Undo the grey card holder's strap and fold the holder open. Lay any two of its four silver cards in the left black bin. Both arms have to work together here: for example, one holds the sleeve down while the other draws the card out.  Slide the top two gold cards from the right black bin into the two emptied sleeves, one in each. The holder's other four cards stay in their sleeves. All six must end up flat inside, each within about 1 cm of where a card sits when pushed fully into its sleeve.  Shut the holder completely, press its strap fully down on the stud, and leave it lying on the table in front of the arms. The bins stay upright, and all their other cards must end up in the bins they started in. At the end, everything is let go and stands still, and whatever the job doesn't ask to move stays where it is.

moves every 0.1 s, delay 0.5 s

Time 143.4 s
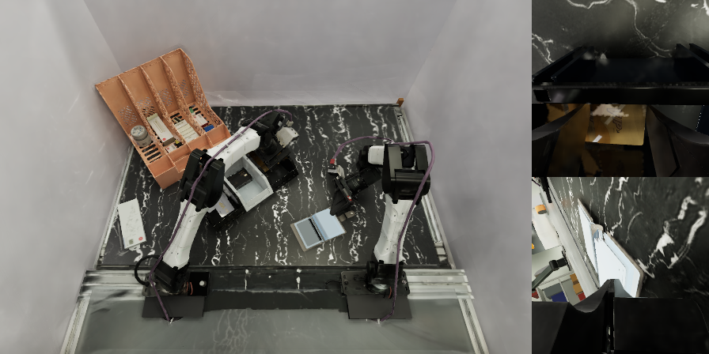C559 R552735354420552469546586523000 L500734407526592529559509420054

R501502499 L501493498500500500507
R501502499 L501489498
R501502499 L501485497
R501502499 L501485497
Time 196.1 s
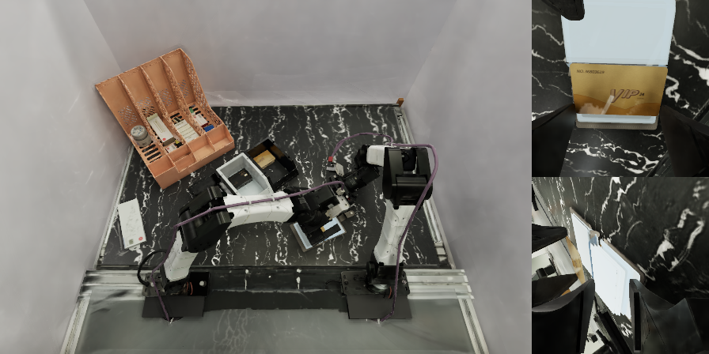C559 R551735356424560474553580528036 L536731338540590517543498410085

R499500498 L493516498498498506500
R499500498 L494513498498498505500
R498500498 L496506499499499503500
R499500498 L498501500
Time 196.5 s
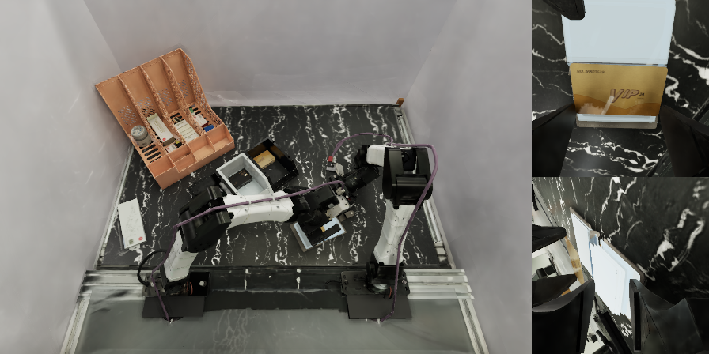C559 R551735356424560474553580528036 L536731338539590517543498410085

R498500498
R499500498 L502498501
R499500498
R498500498
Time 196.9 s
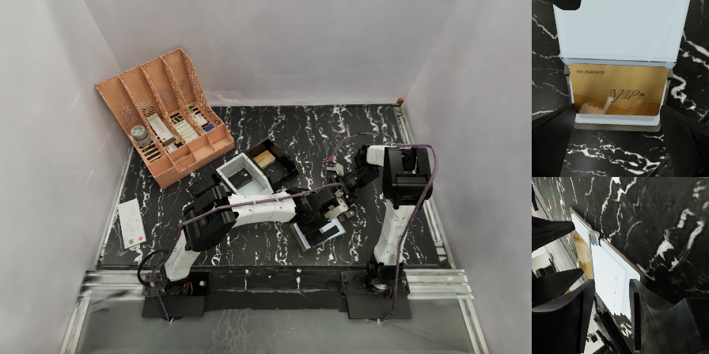C559 R551735356424560474553580528036 L534735337534593516545499411085

R499500498
R499500498
R498500498 L502500500
R498500498 L504500501501500500500
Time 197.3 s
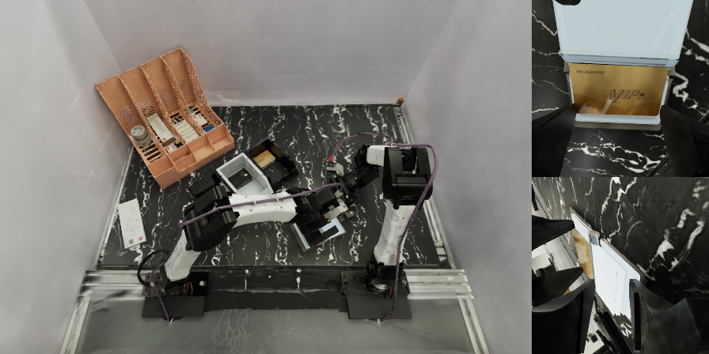C559 R551735356424560474553580528036 L534735337534593516545499411085

R499500498 L505500502
R499500498 L505501502
R499500498 L505501501
R498500498 L507500502
R498500498 L508500502
R498500498 L510499503
R499500498 L509499503
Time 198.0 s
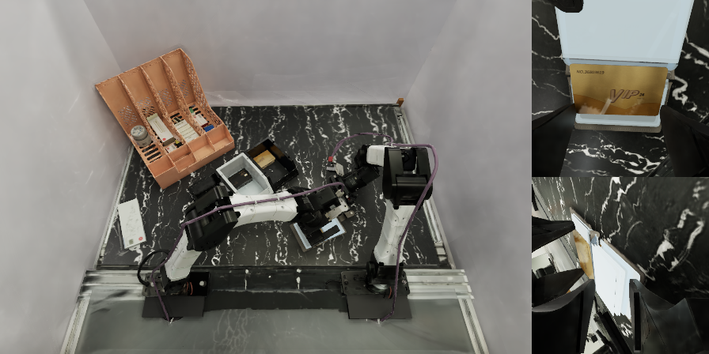C559 R551735356424560474553580528036 L534735338533593516545499411085

R499500498 L509499503502500497500
R498500498 L508498502502500497500
R499500498 L508498502502500497500
R499500498 L508498502502500497500
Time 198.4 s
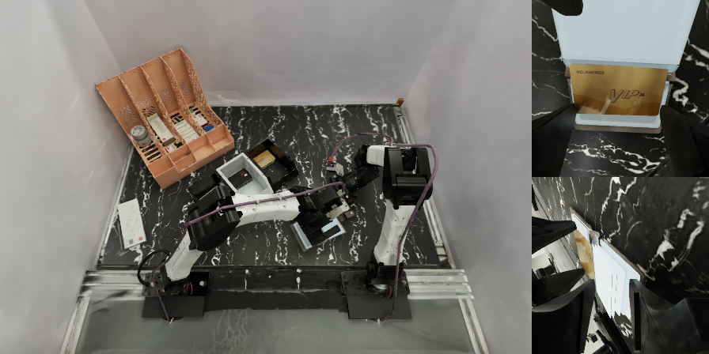C559 R551735356424560474553580528036 L535735338532594515545499411085

R498500498 L508498502502500497500
R498500498 L508498502502500497500
R499500498 L508499502502501497500
R499500498 L507499503502501497500
R499500498 L507498503502500497500
R498500497 L506498503502500497500
R498500497 L505498503
R498500497 L505498503
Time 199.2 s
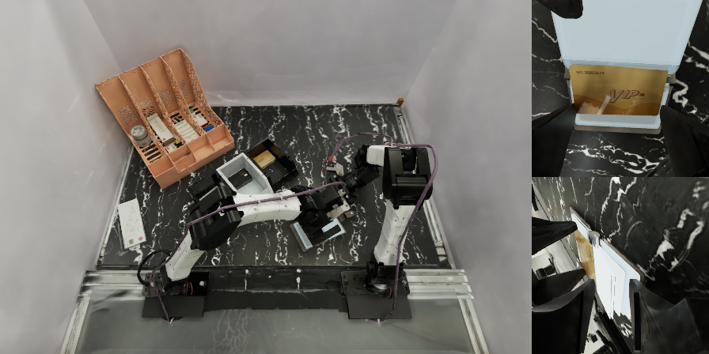C559 R551735356424560474553580528036 L535735338531594515546499411085

R498500497 L505498503
R498500497 L504498503
R498500497 L504498503
R498500497 L504498502
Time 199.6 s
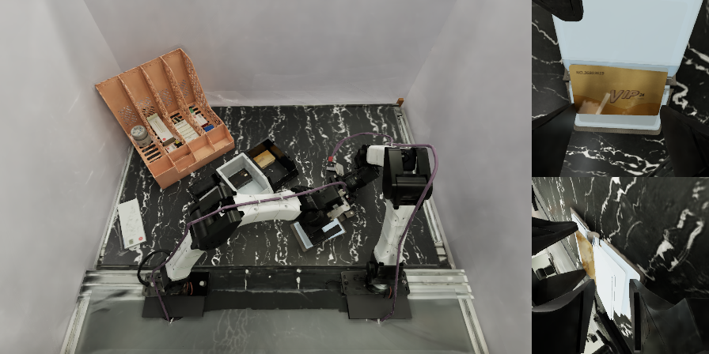C559 R551735356424560474553580528036 L535735338532594516546499411085

R498500497 L504498502
R498500497 L503499502
R498500497 L503499502
R498500497 L503499502
R498500497 L503498501
R498500497 L503498500
R498500497 L503498500
R498500497 L502498500
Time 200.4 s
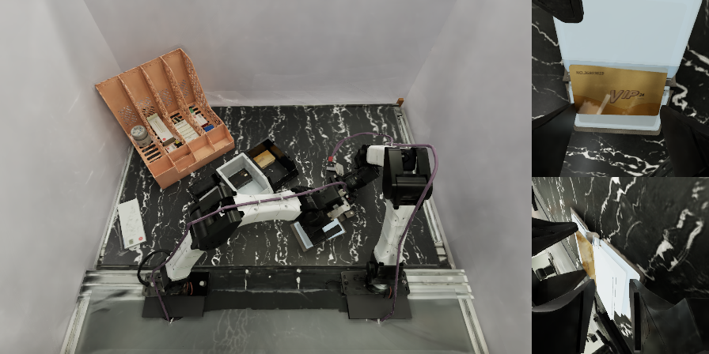C559 R551735356424560474553580528036 L536735338532593516546500411085

R498500497 L502498500
R498500497 L503498500
R498500497 L502496499
R498500497 L502494499501500499500
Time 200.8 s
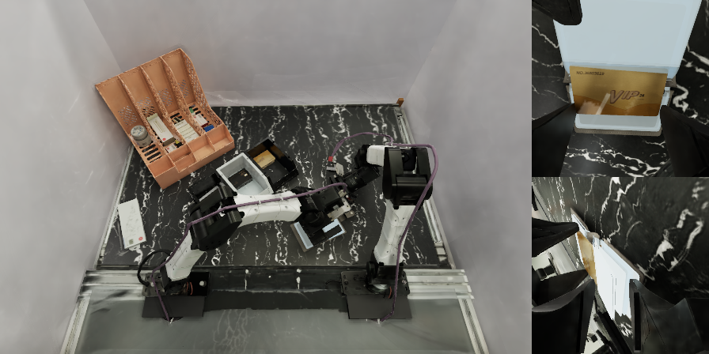C559 R551735356424560474554580528036 L536735338532593517545501411085

R498500497 L502494499
R498500497 L502494499
R498500497 L501494501
R498500497 L501494501
R498500497 L501495501
R498500497 L501494501
R498500497 L501495501
R498500497 L501495501
R498500497 L501495501
R498500497 L501495500
R498500497 L501495500
R498500497 L501495500
R498500497 L501495500
R498500497 L501495500
R498500497 L501496500
R498500497 L501496500
R498500497 L501496500
R498500497 L501498499
R498500497
R498500497
R498500497 L500499499499500498500
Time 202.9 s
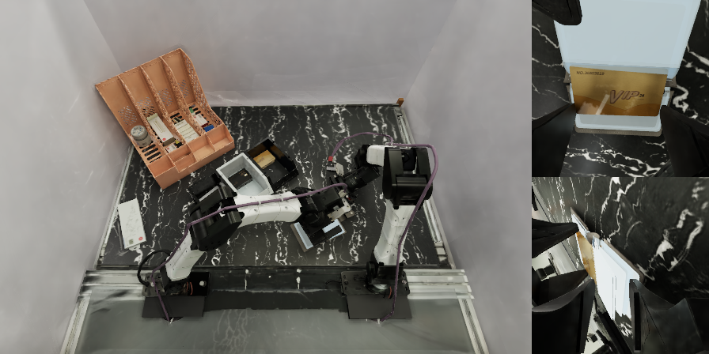C559 R551735356424560474554580528036 L536735338533593518545501411085

R498500497 L500499499499500496500
R498500497 L500500499498500494500
R498500497 L499502498498501493500
R498500497 L496504497497501497500
R498500497 L485512493495501504500
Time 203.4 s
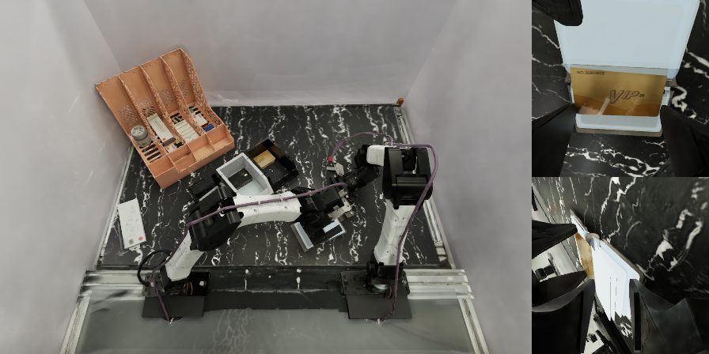C559 R551735356424560474554580528036 L536735338533593518545501411085

R498500497 L476521489493501510507
R498500497 L469530485491502515500
R498500497 L500500500500500500500
R498500497 L500500500500500500514
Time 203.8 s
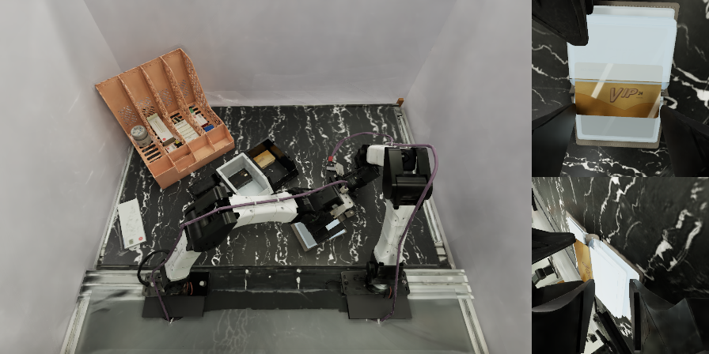C559 R551735356424560474554580528036 L543729341547585523546499411082

R498500497
R498500497 L493504498499500504496
R498500497 L488507495498500507494
R498500497 L485509495497500508494
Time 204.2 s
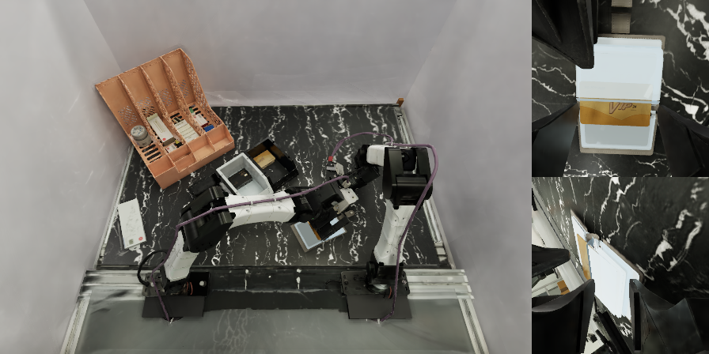C559 R551735356424560474554580528036 L546727342553581525546497411081

R498500497 L485509494497500508500
R498500497 L486509494497500508500
R498500497 L487508495497500507500
R498500497 L489506496498500506500
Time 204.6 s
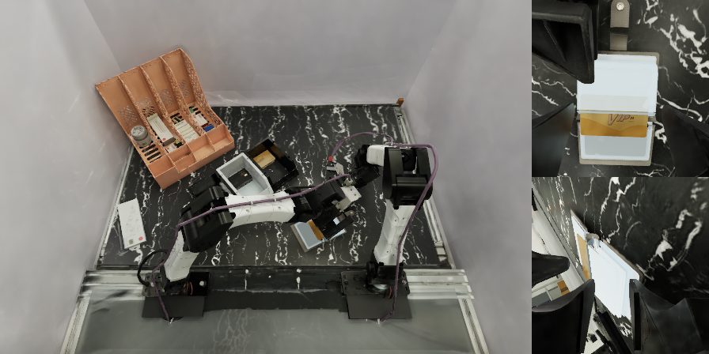C559 R551735356424560474554580528036 L549725343557577527546497411082

R498500497 L493504497499500504500
R498500497 L496502499
R498500497
R498500497
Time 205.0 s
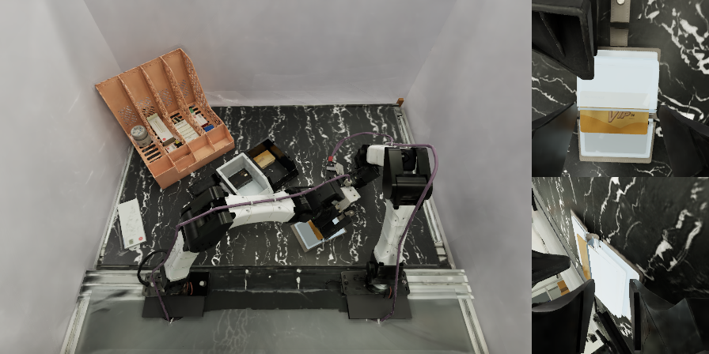C559 R551735356424560474554580528036 L547726342554580526546497411083

R498500497 L502498501
R498500497 L502498501
R498500497 L498500499499501503500
R498500497 L487505495497503511500
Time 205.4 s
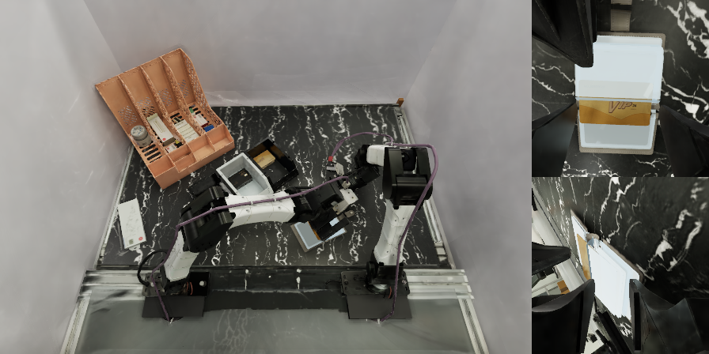C559 R551735356424560474554580528036 L545727342551582524546498411083

R498500497 L477508490494505518500
R498500497 L472513489493506520500
R498500497 L474520489494505518500
R498500497 L478527491495504515500
R498500497 L484528493495503512500
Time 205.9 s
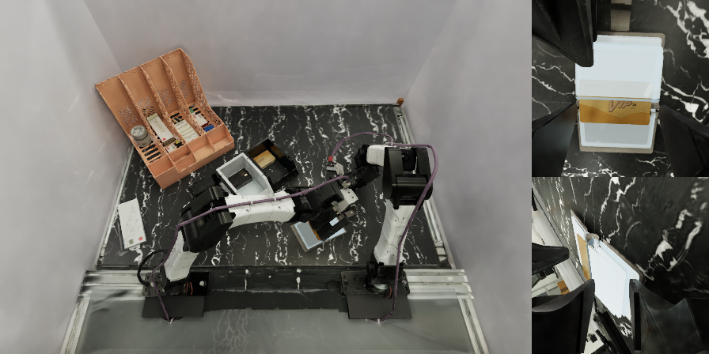C559 R551735356424560474554580528036 L545726342551583524546498411083

R498500497 L489525496496503509500
R498500497 L493522497497503507500
R498500497 L495520498498502506500
R498500497 L496518498498502505500
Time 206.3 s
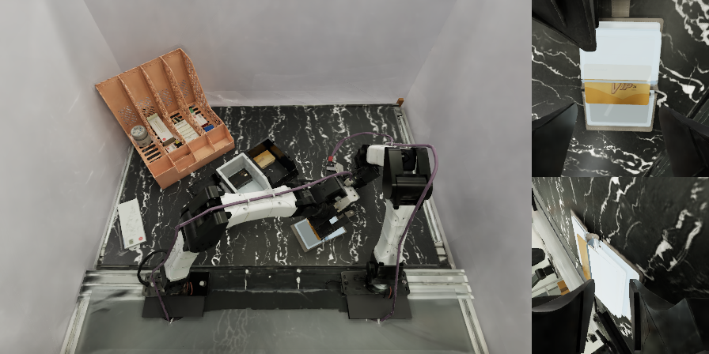C559 R551735356424560474554580528036 L540723340542588521544500410083

R498500497 L497512498498501503500
R498500497 L499503499
R498500497
R498500496 L501498501
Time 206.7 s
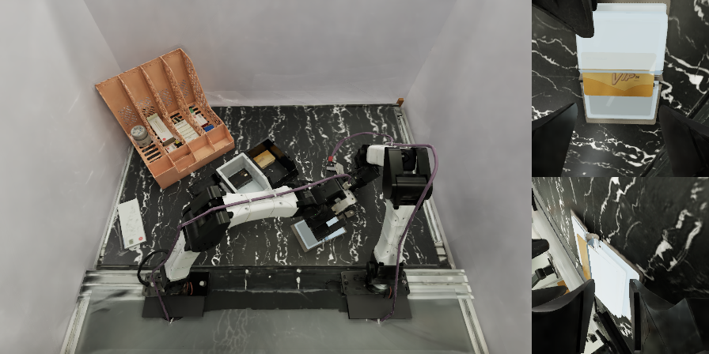C559 R551735356424560474554580528036 L539726339538590519543501410083

R498500497 L500498501
R498500497 L501498500
R498500497 L501498500
R498500497 L501498500
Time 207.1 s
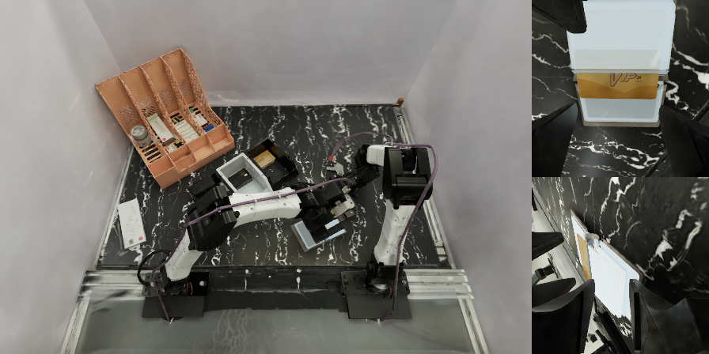C559 R551735356424560474554580528036 L538729339535592517542501409083

R498500497 L501498500
R498500497
R498500497
R498500497
R498500497 L500498500500500499509
R498500497 L501498500500500499509
R498500497 L500498500500500499507
R498500497
R498500497
R498500497
R498500497 L501502500
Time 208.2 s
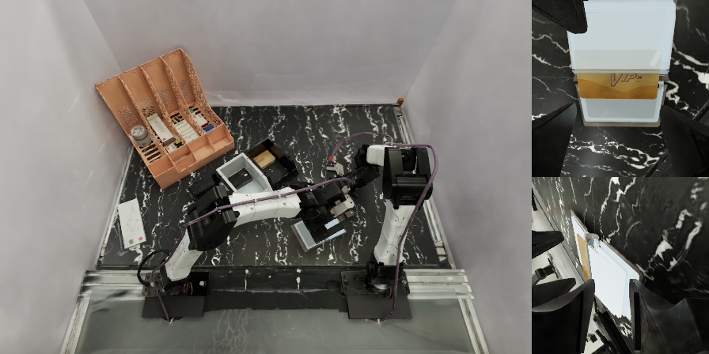C559 R551735356424560474554580528036 L538729339535592517542500409091

R498500497 L501505501
R498500496 L501508501501501500500
R498500497 L501511500
R498500497 L499513500
R498500497 L498515499
R498500497 L497517499
R498500497 L497517499
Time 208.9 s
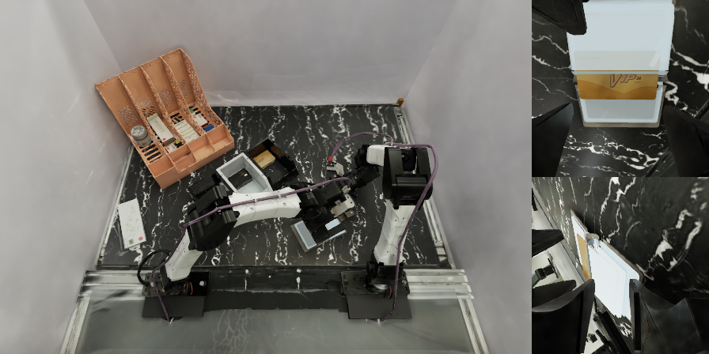C559 R551735356424560474554580528036 L539729339537591517542500409091

R498500497 L497518499
R498500497 L496518499
R498500497 L496517499
R498500497 L496516498499501503500
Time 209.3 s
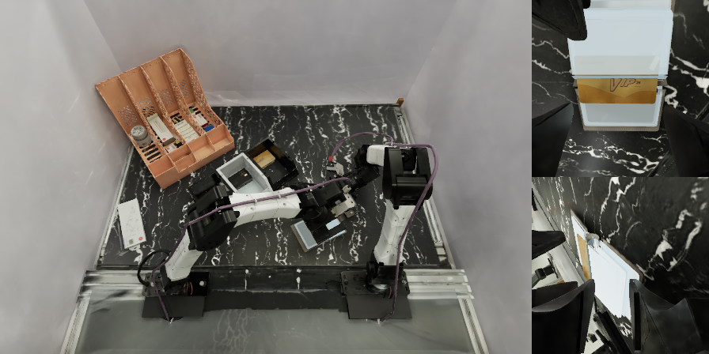C559 R551735356424560474554580528036 L539729339538591517542500409091

R498500497 L496515498499501503500
R498500496 L496515498499501503500
R498500496 L496515499499501503500
R498500497 L496514499499501503500
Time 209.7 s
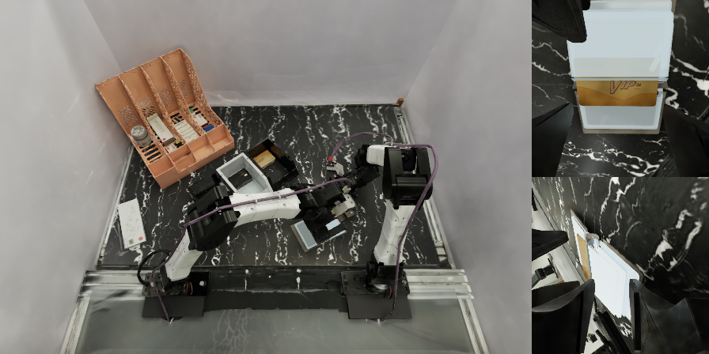C559 R551735356424560474554580528036 L539730340538591518542500409091

R498500496 L497512499
R498500496 L497509499
R498500496 L498504500
R498500497
R498500497 L501498501
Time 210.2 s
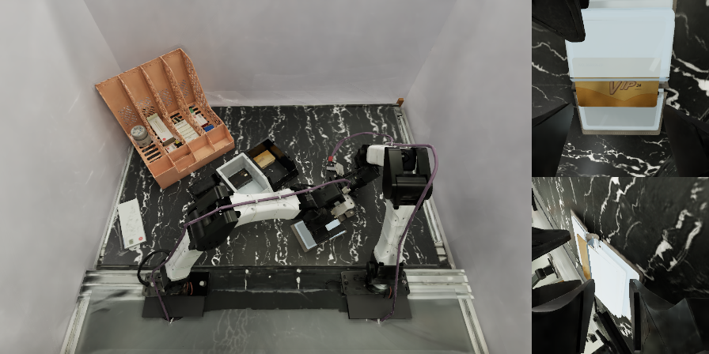C559 R551735356424560474554580528036 L539732339538591517541500409091

R498500496 L501498501
R498500497
R498500497
R498500497
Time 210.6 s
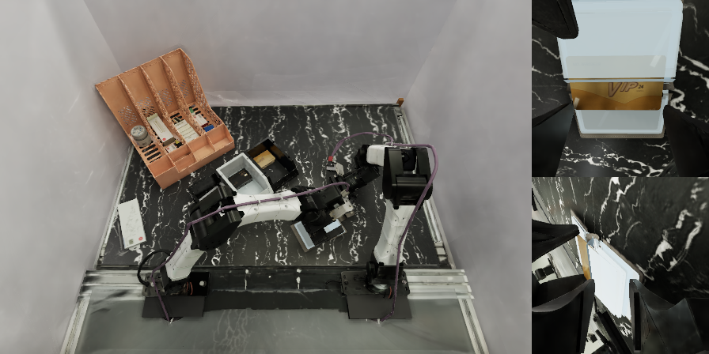C559 R551735356424560474554580528036 L538734339536592516541500409091

R498500497
R498500497
R498500497
R498500497
R498500496 L502498500
R498500497 L503498501
R498500497 L503498501500500500495
R498500496 L503498501500500500495
R498500497 L502498501500500500492
R498500497 L501499500500500500492
R498500497 L501499500500500500494
R498500497 L501499500500500500495
R498500496 L501499500500500500495
R498500496 L501499500500500500495
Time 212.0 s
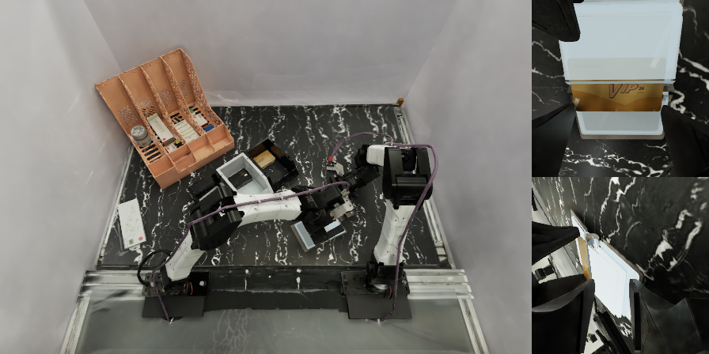C559 R551735356424560474554580528036 L538734339536592516541500409086

R498500497 L500499500500500500506
R498500496
R498500497
R498500497
